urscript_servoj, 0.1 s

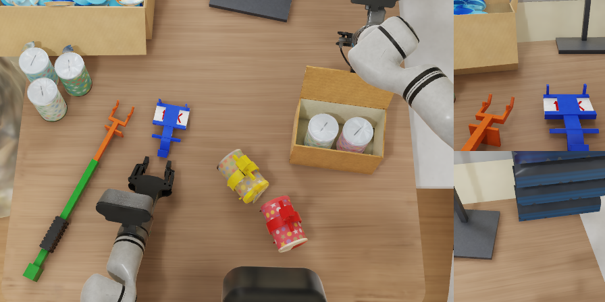R joints 88 78 -157 -44 -91 -57 227, 593 -187 254, 51 -7 -86, -14 -99 0, 0. L joints 12 -126 107 67 19 8 -24, 421 199 29, 89 -16 -43, -18 -98 -1, 41. Camera -6 51 1324, 34 0 -94, 1 -100 0
servoj([1.5315, 1.3656, -2.7465, -0.7715, -1.5897, -1.0001, 3.9676]) # right
rq_move(255) # right
servoj([0.2011, -2.1910, 1.8754, 1.1695, 0.3259, 0.1478, -0.4220]) # left
rq_move(88) # left

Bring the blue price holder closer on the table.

servoj([1.5175, 1.3757, -2.7562, -0.7825, -1.6035, -0.9814, 3.9867]) # right
servoj([0.1328, -2.2197, 1.8284, 1.0961, 0.3257, 0.1700, -0.4104]) # left
rq_move(92) # left
